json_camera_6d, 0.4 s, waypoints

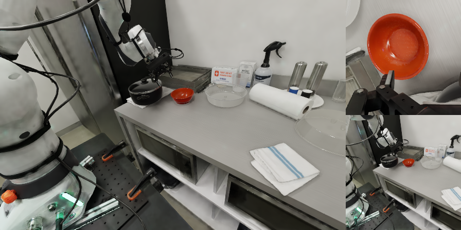R -41 -212 933, 47 66 59, -81 59 -1, 84. Camera 510, -12 -82 -56
{"arm": {"position": [-0.041, -0.212, 0.933], "rotation": [0.350, 0.476, -0.807, -0.810, 0.586, -0.006], "gripper": 0.084}}

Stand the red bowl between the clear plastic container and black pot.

{"done": true}
